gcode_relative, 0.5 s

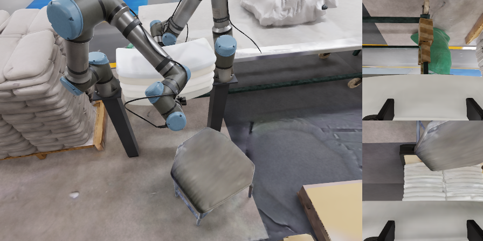R -19 4 92, -85 -4 -52, 4 -100 1, 88. L -233 -3 95, 88 3 -48, -4 100 0, 88. Camera -989 28 843, 63 -7 -78, -15 -99 -3

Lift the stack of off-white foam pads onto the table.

T1 G91 G1 X80.9 Y0.1 Z50.8 A-0.3 B-0.1 C0.5 S87.6
T2 G91 G1 X79.8 Y-2.1 Z50.1 A0.1 B0.0 C0.3 S87.5
